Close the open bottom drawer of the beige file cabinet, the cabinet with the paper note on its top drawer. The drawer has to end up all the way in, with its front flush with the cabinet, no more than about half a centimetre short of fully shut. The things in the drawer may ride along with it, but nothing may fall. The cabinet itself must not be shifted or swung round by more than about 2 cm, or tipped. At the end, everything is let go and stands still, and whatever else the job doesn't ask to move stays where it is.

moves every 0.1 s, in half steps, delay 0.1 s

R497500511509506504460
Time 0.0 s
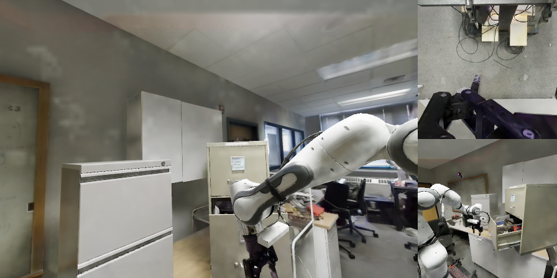C495 R546615400521596482423505436086e604502328

R496500524519512507460
R493498543530522510460
R495494555537528515460
R497490563544532515460
R499488565546532516460
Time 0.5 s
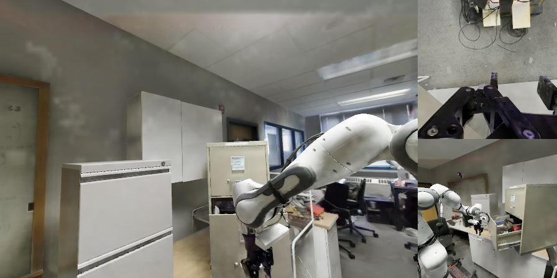C495 R543615408512599494416507447043e605502327

R499488565548534516460
R499488563548534516468
R496488561547534514478
R496488561546532514488
R496490561546532516500
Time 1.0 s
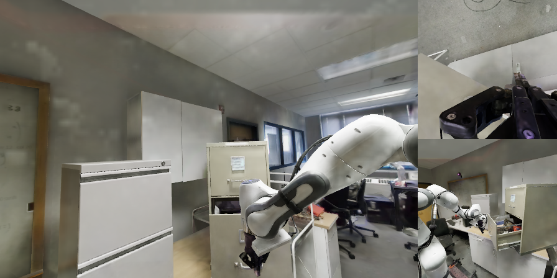C495 R541614421504598520406511468000e607502324

R496490561544532517500
R501492541532524512500
R500492537530522510500
R498492538530522510500
R498492536530520510500
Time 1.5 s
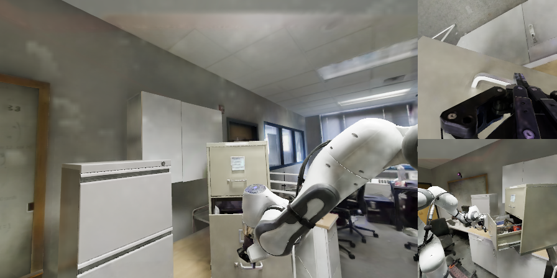C495 R540613431501591541401508485000e605502322

R498496532528520511500
R497498528526520511500
R497500526524518512500
R496500522522516511500
R498500521519514509500
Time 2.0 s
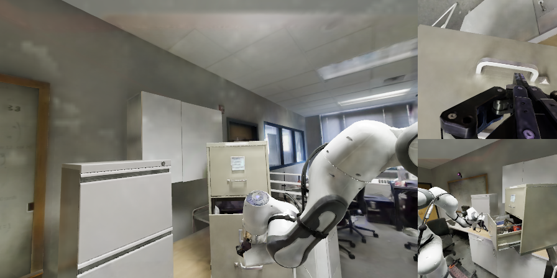C495 R540612436502583556400503499000e602502322

R498500521517512508500
R497500519514510506500
R496498514510506506500
R493498510505502505500
R493496510
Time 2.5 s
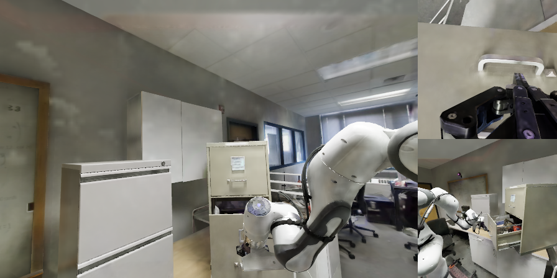C495 R541613438503579561400501504000e600502322

R492496508
R492496508
R494498508
R495498505
R497500505
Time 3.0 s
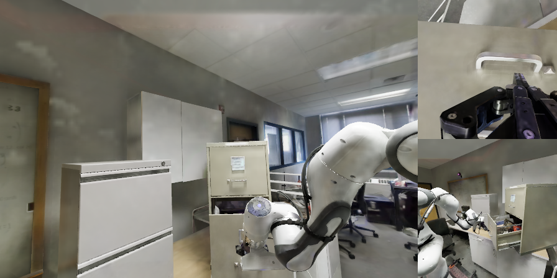C495 R540612439502579562400500503000e599502323

hold
hold
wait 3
R500498508
R501498518
R503498524
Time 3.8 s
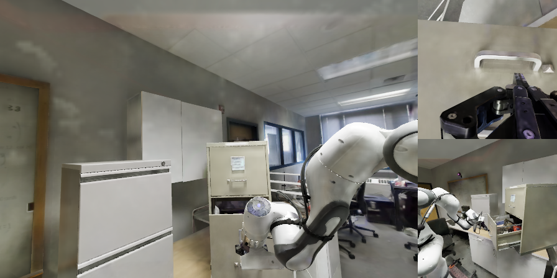C495 R540612440502579562400500503000e599502324

R501500527
R500502523
R499502519
R500502515
R500502515
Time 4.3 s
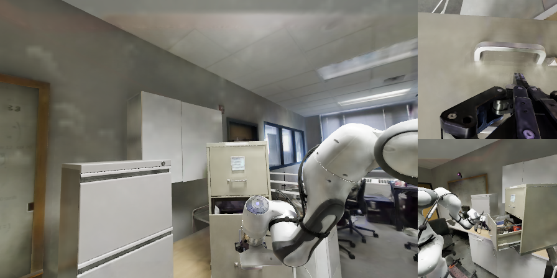C495 R540612443502579562400500504000e599502327

R500500516
R502500520
R502498529
R502498539
R505498555
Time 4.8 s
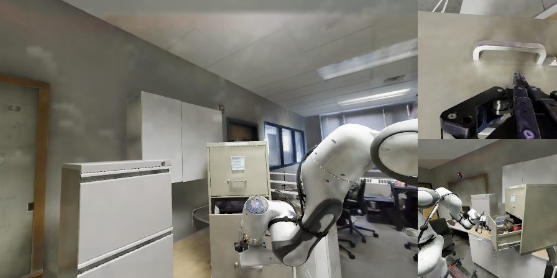C495 R540613444502579562400500503000e598502329

R505496571
R507496592
R507496606
R508496625
R508496635
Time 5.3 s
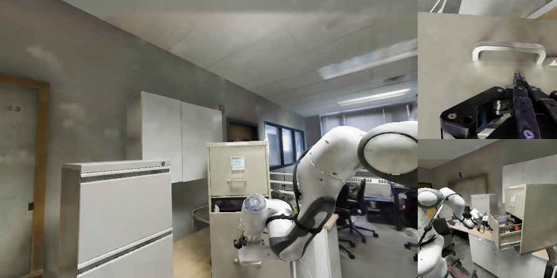C495 R540613453502579562400499504000e598503335

R507496616
R507496621
R507496623
R507496616501496496500
R507496623500498494500
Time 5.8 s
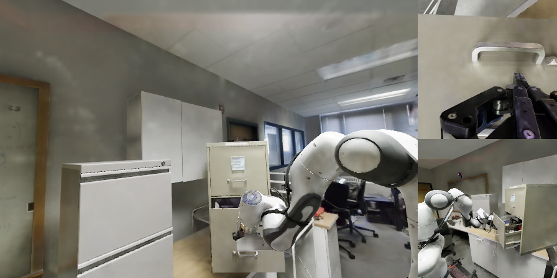C495 R541613469501579561400497505000e598506349

R507496629500498494500
R506498625500498494500
R505498631500498494500
R507498635
R506498627
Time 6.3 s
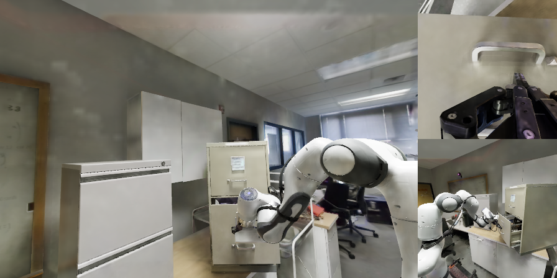C495 R541613486502578562400498505000e597511361

R505498629
R505498631
R505498621
R504498617
R503498609
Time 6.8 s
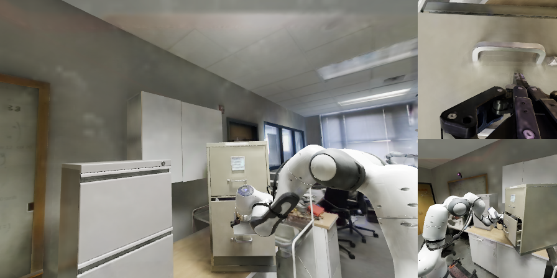C495 R542613501502578562400499505000e597516371

R503498599
R503498576
R502498566
R502498558
R500498554
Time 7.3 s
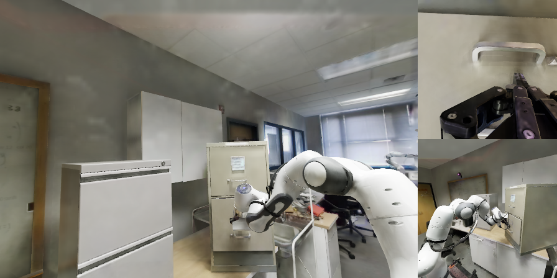C495 R543613511502578562400498505000e597521378

R501498549
R500500546
R500500544
R501500541
R500500500500500500500
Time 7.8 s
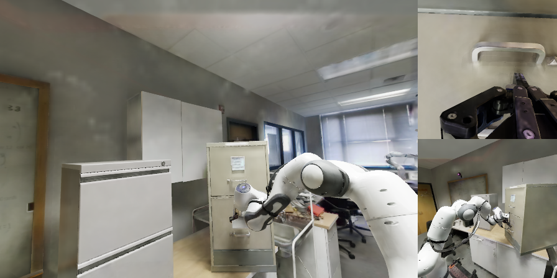C495 R543613514502578562400498505000e597523380

hold
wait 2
R500500485
R498500471
R499498444500500500540
R502494418499500498540
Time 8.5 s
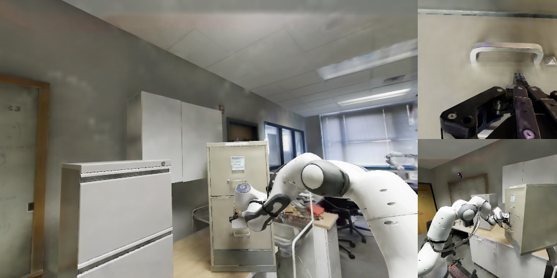C495 R542613513500578562400497505004e597522379

R506480401499500496540
R508470396499502496540
R512468407501502496540
R512462407501502496540
R512460407499502496540
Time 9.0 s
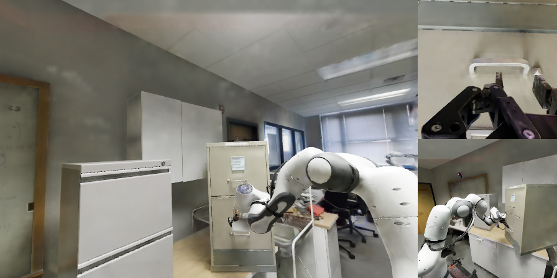C495 R541609501500578563400496504057e597516370

R512460416499502496536
R510460423499502496525
R509472437497502497516
R507484450495502497507
R508494462495502497500
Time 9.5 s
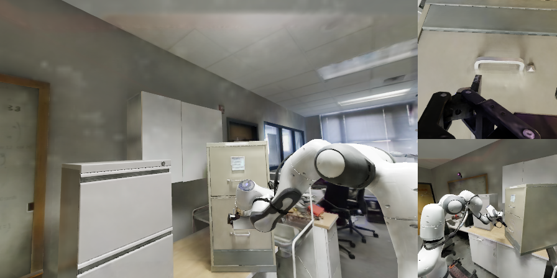C495 R541604494500577564400497504088e598511363

R506500469495502497500
R505502474
R505500474
R504498476
R505496482
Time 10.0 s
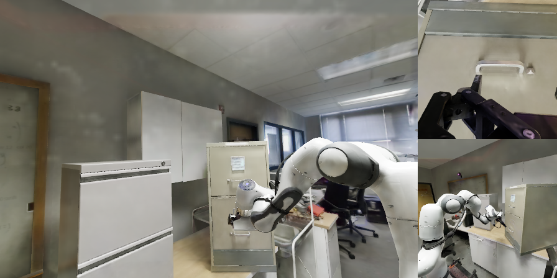C495 R541604491500578563400496505088e598510361

R506496490
R507498496
R505502503
R504504505
R502504506
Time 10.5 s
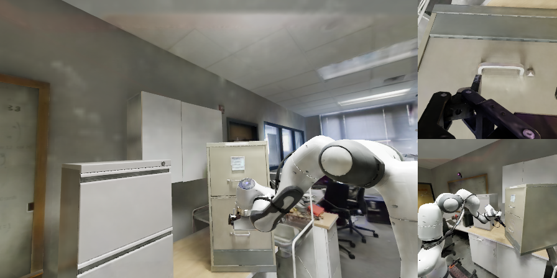C495 R542603489502578562400499505088e598509359

R499502504
R497502505
R495502504
R495502504
R497502505
R497502505
R499502504
R497502505
R497502505
R497500505
R497500505
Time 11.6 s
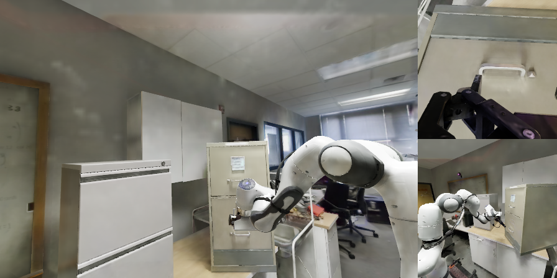C495 R542604490502578562400499505088e597509359

R497498505
hold
hold
hold
hold
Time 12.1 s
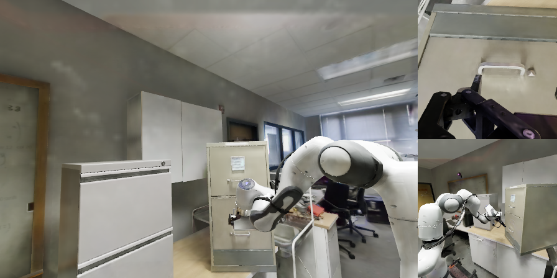C495 R542604490502578562400498505088e597510360

hold
hold
hold
hold
hold
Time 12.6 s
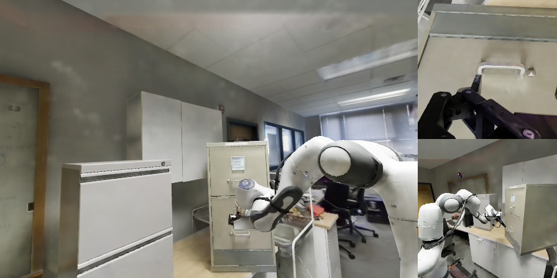C495 R542604490502578562400498505088e597510360

hold
hold
hold
hold
hold
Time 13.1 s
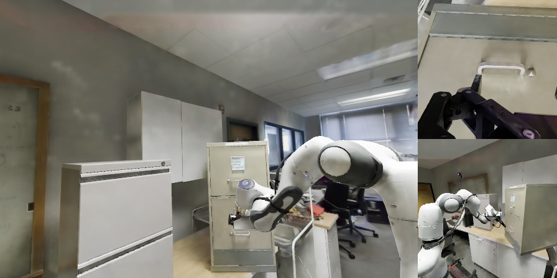C495 R542604490502578562400498505088e597510360

done
